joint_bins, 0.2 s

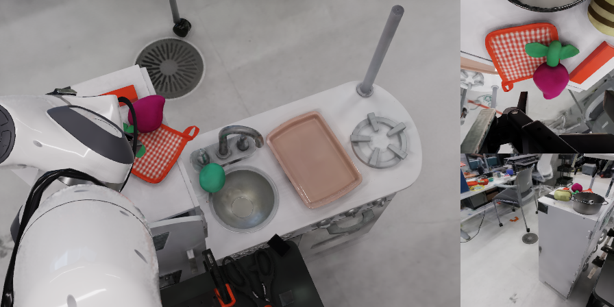R joints 15 2 -15 -137 -47 153 99, 568 -35 112, 33 -34 -88, 83 54 11, 80. Camera 96 -65 1054, 35 -13 -93, -34 -94 0

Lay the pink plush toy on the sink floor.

128 128 128 128 127 126 131 231
